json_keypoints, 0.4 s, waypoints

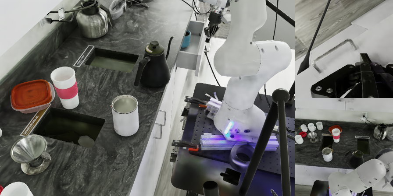R 177 -600 -62, 14 20 -97, 47 85 24, 0. Camera 121 816 830, 20 -68 -70, -96 -28 0
{"arm": {"points": [160.1, -624.3, 54.5, 172.3, -608.8, -64.3, 181.7, -591.8, -59.4]}}

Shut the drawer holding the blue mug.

{"arm": {"points": [212.9, -609.7, 28.3, 259.4, -606.0, -82.7, 265.1, -587.1, -77.9]}}
